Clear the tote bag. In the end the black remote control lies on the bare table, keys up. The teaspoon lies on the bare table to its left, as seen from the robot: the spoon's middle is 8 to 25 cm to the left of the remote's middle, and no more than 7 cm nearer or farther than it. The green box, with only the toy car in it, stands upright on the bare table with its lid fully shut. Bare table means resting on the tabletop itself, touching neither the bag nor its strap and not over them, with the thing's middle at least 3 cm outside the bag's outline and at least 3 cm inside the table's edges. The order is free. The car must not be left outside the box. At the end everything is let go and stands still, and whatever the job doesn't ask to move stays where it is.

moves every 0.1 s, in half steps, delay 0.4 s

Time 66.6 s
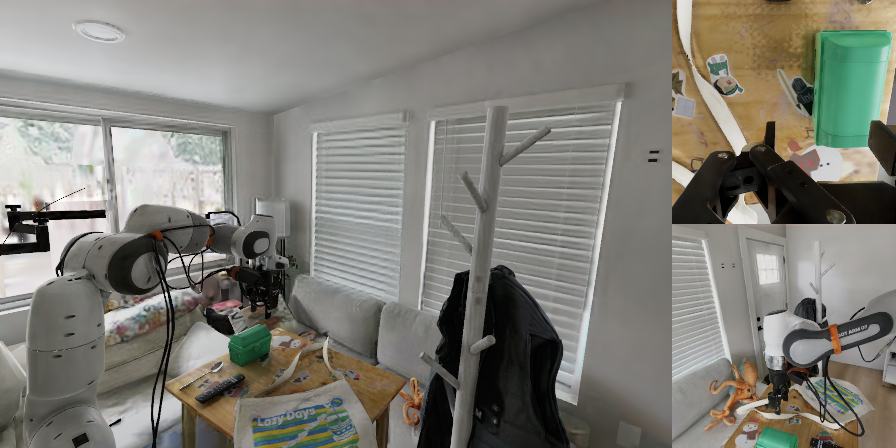C509 R437625520495600503419494559070e391548408

hold
hold
hold
hold
hold
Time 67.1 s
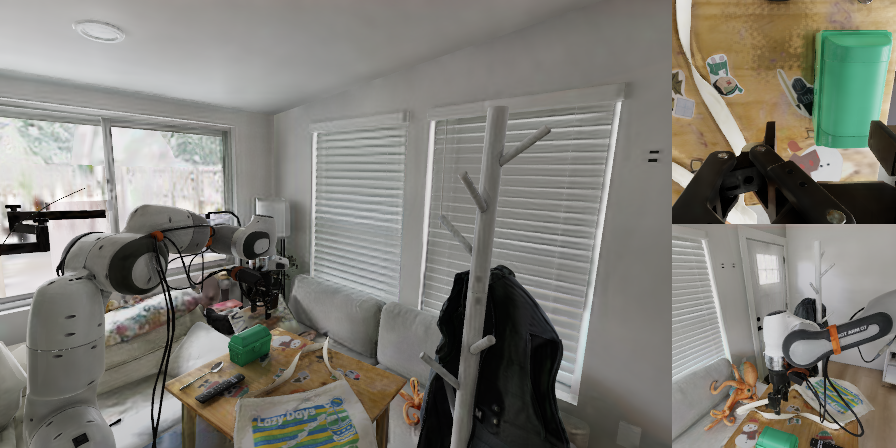C509 R437626520495600503419494559070e391548408

done
